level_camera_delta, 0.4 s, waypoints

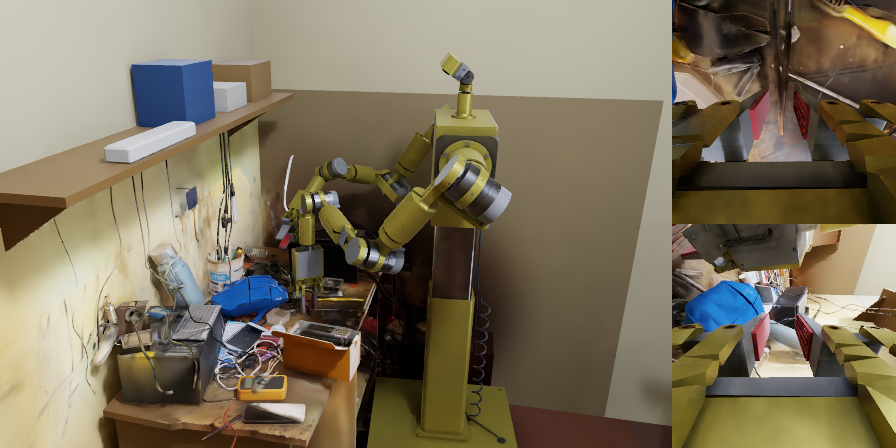R -173 701 1768, -36 41 -84, -16 -91 -38, 30. L -88 900 1695, 0 100 -1, 94 0 34, 27. Camera 928, 0 34 94, 100 0 0

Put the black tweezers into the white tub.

R500500500500500500501 L499511500500500500503
